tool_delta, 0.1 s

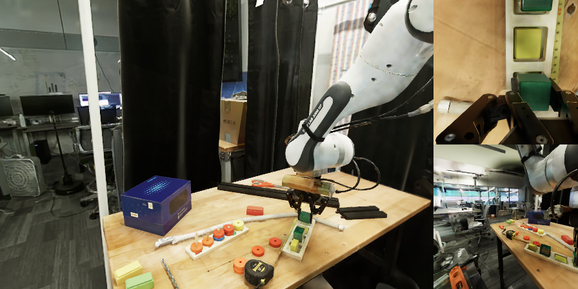R 296 449 710, 1 100 1, -84 0 54, 31. Camera 482, -1 25 97, 100 2 0

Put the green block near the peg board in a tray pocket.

R500499502500500500469
